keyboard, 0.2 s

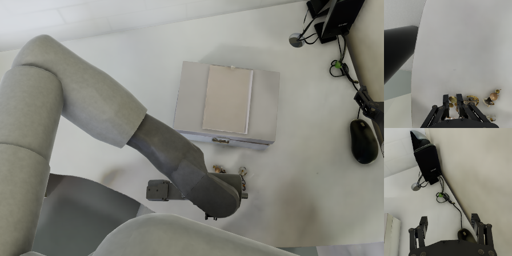R 368 692 241, 16 57 81, 98 1 -21, 72. L 42 890 54, -1 100 -1, 7 1 100, 13. Camera 917, 0 97 25, 100 0 0

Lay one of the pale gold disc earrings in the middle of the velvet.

L> d1 r10 x4
